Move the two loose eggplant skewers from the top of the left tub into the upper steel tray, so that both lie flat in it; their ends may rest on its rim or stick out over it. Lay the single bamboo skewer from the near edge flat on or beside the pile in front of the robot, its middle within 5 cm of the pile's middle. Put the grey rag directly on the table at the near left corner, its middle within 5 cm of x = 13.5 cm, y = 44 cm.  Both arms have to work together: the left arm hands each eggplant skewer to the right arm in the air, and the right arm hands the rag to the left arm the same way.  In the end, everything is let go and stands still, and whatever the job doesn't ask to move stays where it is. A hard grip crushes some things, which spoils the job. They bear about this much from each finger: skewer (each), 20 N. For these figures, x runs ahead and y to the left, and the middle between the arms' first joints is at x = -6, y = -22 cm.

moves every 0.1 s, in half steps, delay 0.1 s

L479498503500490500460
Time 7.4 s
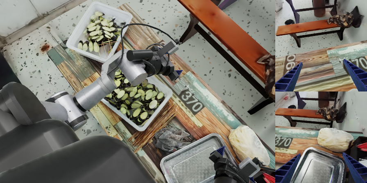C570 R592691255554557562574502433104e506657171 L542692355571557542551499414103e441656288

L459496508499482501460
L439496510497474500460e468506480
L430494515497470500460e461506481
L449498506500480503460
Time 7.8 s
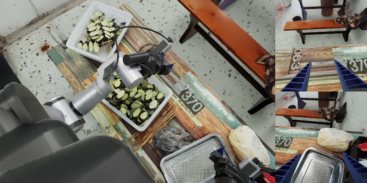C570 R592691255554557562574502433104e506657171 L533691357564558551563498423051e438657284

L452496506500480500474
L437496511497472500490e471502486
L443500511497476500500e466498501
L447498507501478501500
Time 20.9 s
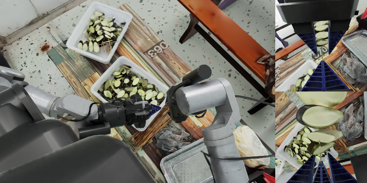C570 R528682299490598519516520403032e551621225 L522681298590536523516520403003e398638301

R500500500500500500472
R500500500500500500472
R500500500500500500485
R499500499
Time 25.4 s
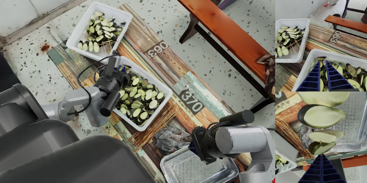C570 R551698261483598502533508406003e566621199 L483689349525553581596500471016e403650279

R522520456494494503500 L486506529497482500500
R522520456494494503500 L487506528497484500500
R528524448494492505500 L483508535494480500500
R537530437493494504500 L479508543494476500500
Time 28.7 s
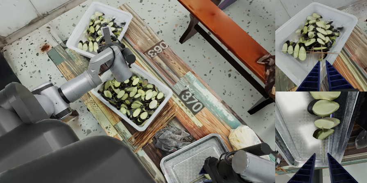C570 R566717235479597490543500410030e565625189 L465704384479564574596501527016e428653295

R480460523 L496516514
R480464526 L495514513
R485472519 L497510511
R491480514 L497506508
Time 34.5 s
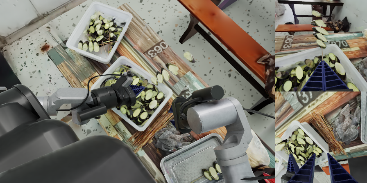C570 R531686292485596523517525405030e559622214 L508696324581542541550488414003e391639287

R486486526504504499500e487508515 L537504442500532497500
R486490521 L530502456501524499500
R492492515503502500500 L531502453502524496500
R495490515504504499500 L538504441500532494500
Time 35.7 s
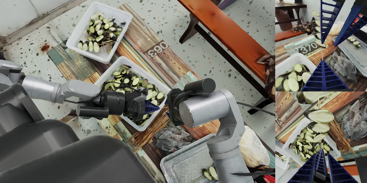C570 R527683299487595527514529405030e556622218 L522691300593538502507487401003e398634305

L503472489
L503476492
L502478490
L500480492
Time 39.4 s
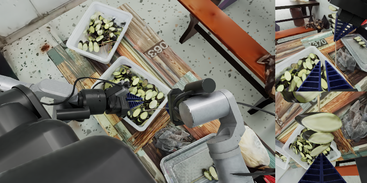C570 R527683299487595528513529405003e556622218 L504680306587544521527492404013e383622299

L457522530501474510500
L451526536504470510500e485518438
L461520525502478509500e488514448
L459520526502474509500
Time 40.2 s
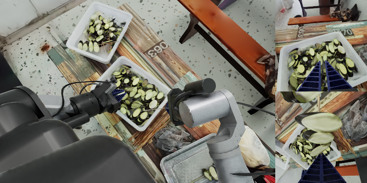C570 R527683299487595528513529405003e556622218 L486689318567554551560500420013e378627279

L441522524502462514500
L441522518499462514500
L443520514495462513500
L443520511495462513500
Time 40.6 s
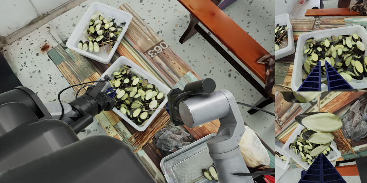C570 R527683299487595528513529405003e556622218 L474693323546559566579508439013e381632269

Re506490500 L446516506494464511500
Re506490500 L446516503491464511500
R507512472494496503500 L448514499488464508500
R511522447490492504500 L451512496488462505500
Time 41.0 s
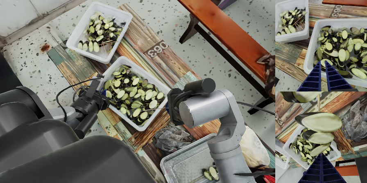C570 R527683298486595527514529405003e557621218 L462697324521566572591513461013e386637260

R516528431489490502500 L461508492489468502500e526518466
R512528433489488502500 L469506490489474499500
R510530431487488504500 L469506490489476499500
R506518456493494504500 L481506493494486500500
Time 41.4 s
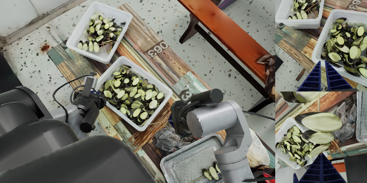C570 R530688286483597519521522405003e560623211 L454699322505573568597512480013e390640255

R508518455493494504500 L485506492494486500500
R509522441490490504500 L479510486490480498500e507508510
R513528428487488504500 L477510483489476497500e505508514
R507518454491492502500 L490504492493488498500
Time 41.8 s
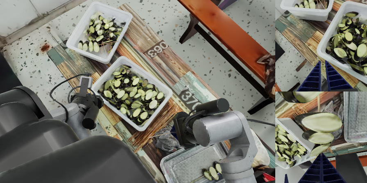C570 R533692275480597511526517405003e562624206 L449701319496577564599511493013e392642253

R507520454491494502500 L495508488492486497500
R509524441490490504500 L491510484490480495500
R513530428487488504500 L488514478487478495500
R507518454491492502500 L494508487492486497500e502506511
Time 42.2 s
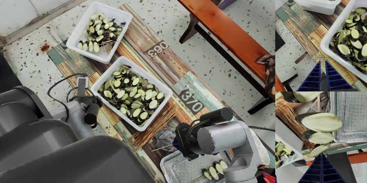C570 R535697264478597504532511406003e563625201 L447703316491581557600509504013e394643253

R505520455491494502500 L498510486493486495500e504506513
R508528444490492504500 L501516477490482495500
R513536428488490505500 L502522469486478494500
R506522456493494504500 L501514483493486495500
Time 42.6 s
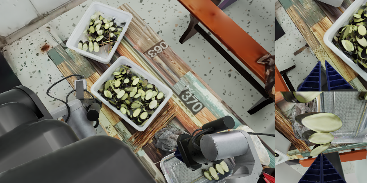C570 R537702254476597496537506407003e563625196 L446705311487586550599506516013e396645253

R506530465494496503500 L505518482493486495500e507506510
R508544461494494503500 L510526469488480492500e512510511
R509552454491494502500 L513526467488480492500
R509552468493496501500 L517530465488478492500
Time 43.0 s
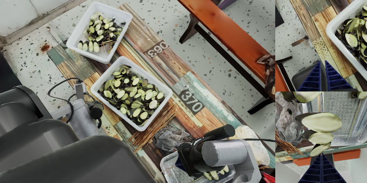C570 R539709246474596491542502409003e563627193 L447710306485589542596503528013e399646253

R507552481 L521532467489480494500e518512508
R502546485 L520528471492482494500e509510519
R502536487 L517520480493488495500
R499530493 L514518482493492495500
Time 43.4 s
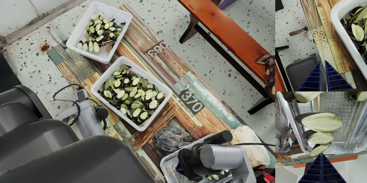C570 R540718242475596488543500410003e561630192 L450715300484593533591501541013e402648253

R499526496 L512514486496492496500e501504518
R500520497 L509512489497494497500e494504527
R500516497 L509510492499498499500
R499516499 L510510491497496497500
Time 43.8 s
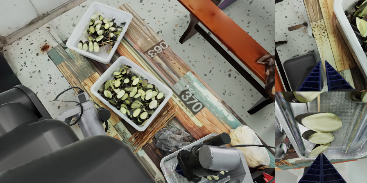C570 R541723241475596488542500409003e560632192 L452718297484594530589500545013e402649255

R499516499 L509508492497496497500
R500516500 L509508492496496498500e500504524
R501514499 L509508495497496500500e498504531
R499508499 L507504499
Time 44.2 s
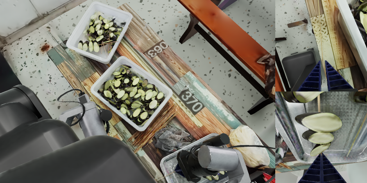C570 R541726241474596488543500409003e559633193 L454719296485595527588500548013e403650257

L504502496
hold
hold
hold
hold
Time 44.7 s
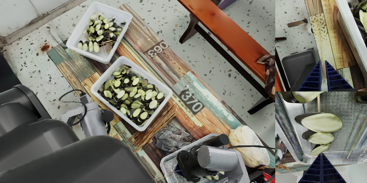C570 R541727240475596488543500410002e559633193 L454720295485595527588500548013e403650258

hold
hold
hold
R500500500500500500540 L500506503
R503500500500500500540 L498510504
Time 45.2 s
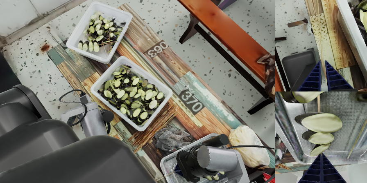C570 R540727240474596488543500410008e559633193 L454720295485595527588500548013e403650259

R503476500500500500540 L497516506
R501452501500500500540 L495518507e489496521
R498436518499506496531 L494518505e489496524
R494436532499514490516 L497516506
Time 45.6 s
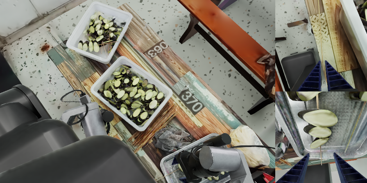C570 R540721240474596487542499409067e560631192 L453723296484595527587501549013e402650260

R496454528500510492500 L500512500
R497476535498514489500 L499512501
R495488551497524484500 L498516504
R485488564499526482500 L497516506e492498518
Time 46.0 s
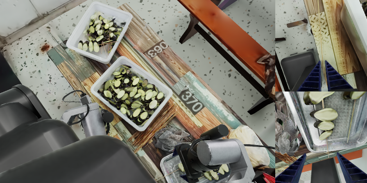C570 R540713248481597489530495405076e561629196 L453726296485595527588501548013e401650262

R489490559495528480500 L495514507e492498521
R487488560495526480500 L498514504
R489490556497524481500 L500514503
R493494534498516489500 L501508501
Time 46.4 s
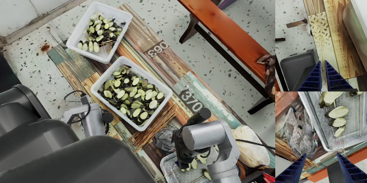C570 R537711260492599489510490401076e558629206 L452729298484595527588501548013e401649265

R496494525498512491500 L500506503
R499496528498514491500 L500506503
R494494529499514490500 L499506501
R498496521498512491500 L500504503e495498513
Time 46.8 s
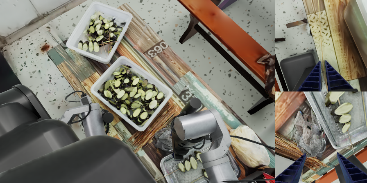C570 R536709267498599489498489401076e555628213 L452730298484595527588501548013e401650265

R496498514499506496500 Le495498515
R499498511499506496500e501484518 L501502501
R499498511499506496500e501482518 L500504500
R499496514500506494500 L500506500
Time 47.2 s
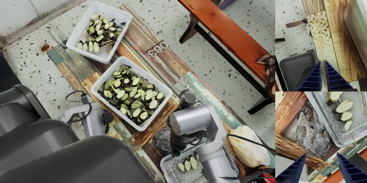C570 R535709270501599488493488401076e553627217 L452731298484595527588500548013e400649267

R498498513499508496500 L500506500
R496498514499506496500 L500504500
R500498508 L501504501
hold
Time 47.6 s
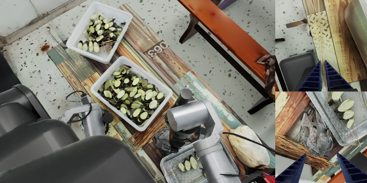C570 R535708273503599488488488401076e552625220 L452731298484595527588501548012e400649267

Re503490506
Re503490506
hold
hold
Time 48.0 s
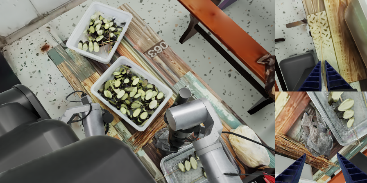C570 R535708273504599488488488401076e552624221 L452731298484595527588500548012e400649267

hold
hold
hold
hold
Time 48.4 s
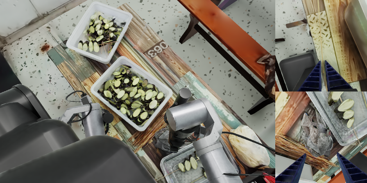C570 R535708273504599487488488401076e552624221 L452731298484595527588500548012e400649267

hold
hold
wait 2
R499528499500500500526 L500504500500498500493
R494556497500500500526 L500504500500498500493
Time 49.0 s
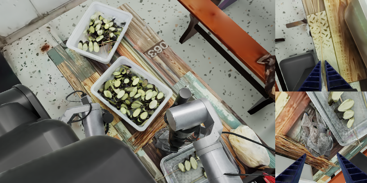C570 R535709273504599488487488401082e552625221 L452731298485595527588500548010e400649267

R490566492497498500515 L499504499
R493556495 L499500499
R496546498
R497530497
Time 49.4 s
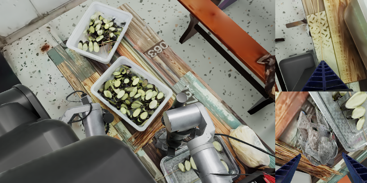C570 R534720272504599487487488402102e548628222 L452731299484595528587500549002e401650267

R497524503
R498522507
R498520507
R500516503
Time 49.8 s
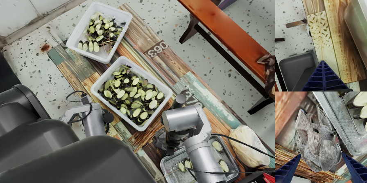C570 R534725273504599487487488402102e545630223 L452731298484595527587500549002e401650267

R500514503 Le494496508
R497514503 Le495496510
R497516503
R497516503
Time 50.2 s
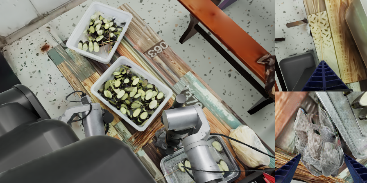C570 R534728274504599487487488402102e543631225 L452731298484595527587501549002e400649268

R497510500
R497504500e504494502
Re507494502
hold
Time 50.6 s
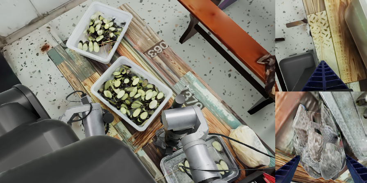C570 R534730274504599487488487402102e542631226 L452731298484595527587500549002e400649268

hold
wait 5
R500500500500498500494 L497476506501502499500
R500500500500500500494 L492452510503504500500
R500500500500500500488 L491436517506504500500
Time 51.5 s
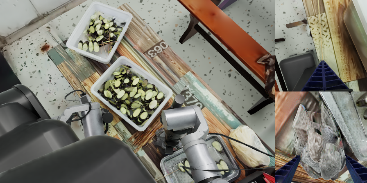C570 R534730274504599487488487402100e542630226 L452728299484595528588500548002e399649268

R499500499500500500488 L489432521506502500500
R499500499500500500488 L492448518506502500500e493496490
R499500499500500500488 L495450524506504500500e496498490
R501500499500500500488 L491442529507506502500
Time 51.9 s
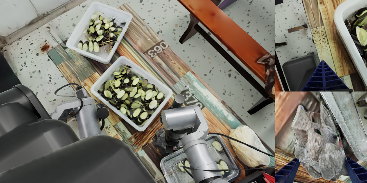C570 R534729274504599487488488401093e542630226 L450717302484594532589499546002e397647269

R501502499500500500488 L491434538508508503500
R500500500500500500488 L496456525504506502500
R500500500500500500488 L520466534506512497500e514508506
R499500501500498500488e507490505 L535464544506520497500e524516503
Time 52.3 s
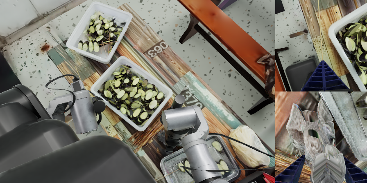C570 R534730274504599487488488401075e542630226 L449707308485592536592500540002e397647271

R499500501500498500488e507490505 L539462549507520496500
R507498502501500499488 L552474531502520493500
R503500500500502500488 L569486513498524491500e543524499
R497500500500500500488 L572490508496522490500e539520513
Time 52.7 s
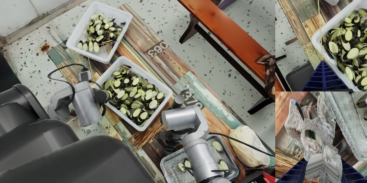C570 R534730274505599487488488401060e543629226 L458701315494592540597496525002e402650272

R496500501500500500488 L569492499496522490500
R497500500500500500488 L571494492495524488500
R500500500500500500488 L567496488493524490500
R501480501500500500488 L563494480495524491500
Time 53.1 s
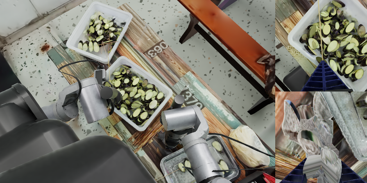C570 R534730274504599487488488401049e543629226 L472700314507593536599490509002e409653276

R503462506500500500488 L567494472495526488500
R504460507500500500488 L560496470495524488500
R512450511504500502488 L553494469495522491500
R523438514506500500494 L553494460495526491500e512500522
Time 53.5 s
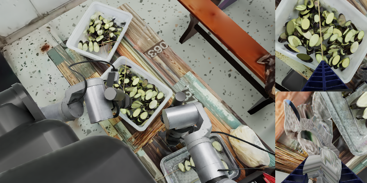C570 R534723275504599487488488401045e546626226 L484699309519594530598483492002e412654278

R528438516507498499494 L550494460496524490500e507498523
R532444517510498499494 L542494457496524490500
R544448516511500501504 L542492448496524490500
R549450518511500501500 L541492450496524490500
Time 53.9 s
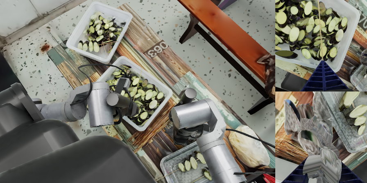C570 R541712278504600493489493401045e553621223 L494698300529593522594476476002e414654281

R550452519511498501500 L538494447496526490500
R551450521514498501500 L535498444496526490500
R550452519514498501500 L533498444495524491500e502498511
R549452518513498499500 L528508442496526493500e499498511
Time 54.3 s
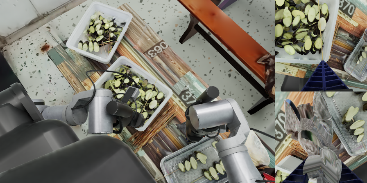C570 R551702281504600501489502401045e560616218 L501697289539591513586469460002e415655281

R551452521513498499500 L526516439499528493500
R550454519511498501500 L521520440497526494500
R540462515510498502500 L509538454500520497500
R532468512508500500500 L500558465503518500500
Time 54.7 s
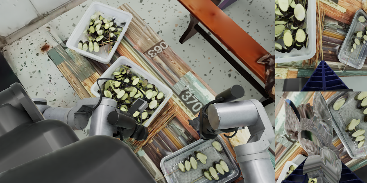C570 R561693285504600509491510401045e564611215 L507700277545589504576464446002e414654282

R529472511507500499500 L493570466503518503500
R518482508 L495544480501512501500
R507492505 L492544491503506503500
L493550498503504503500
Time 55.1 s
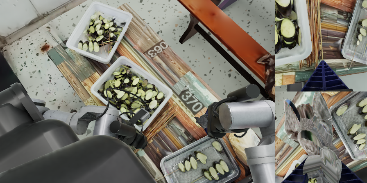C570 R565689286504599513491513401045e565609213 L506711272545589501570465438002e412654282

L489556497504504504500
L490544498
L492530497503502503500
L494522500
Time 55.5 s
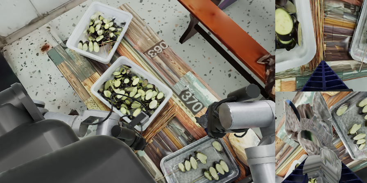C570 R565689286504599513491513401046e565609213 L505720271543590502570468436002e412654281

L500520500
L500518500
L500516500
L500514500
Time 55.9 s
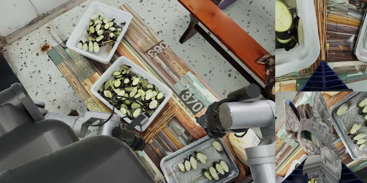C570 R565689286504599513491513401046e565609213 L504724271543590502570469435002e412654281

L500516500
L499514499
L497512500
L499506499
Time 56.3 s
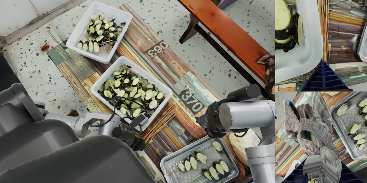C570 R565689286504599513491513401046e565609213 L504727271543590502570469435002e412654280

hold
hold
hold
L484478503504510496540
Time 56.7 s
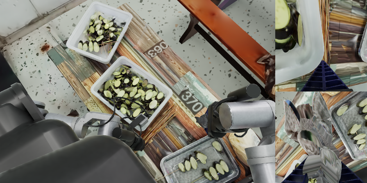C570 R565689286504599513491514401046e565609213 L504727271543590502570469435002e411653281

L470454508510516491540
L461440508512520486540
L460438501512522484540
L466446501509518486540
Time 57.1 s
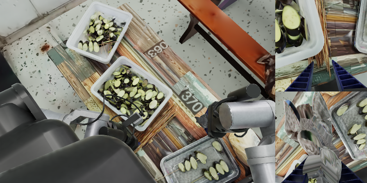C570 R565689286504599513491514401046e565609213 L498719273549587503559469425054e402648284

L468444497509520483540
L470436500512526478525
L476458497509518486511
L493460501511516485500e467464505
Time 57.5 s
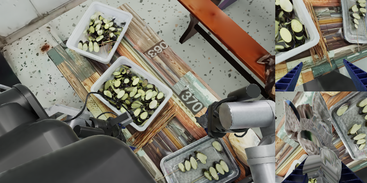C570 R565689286504599513491514401046e565609213 L492708273560580502543469415102e389636290

L501450504515522478500
L514450512522522477500
L530456516525520477500
L549462521525518477500
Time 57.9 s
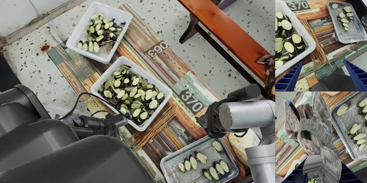C570 R565689286504599513491514401046e565609213 L493699274571570502526476406103e384630291

L555468525525518477500
L567472529525518477500
L568476530527516479500
L550484522519510485500
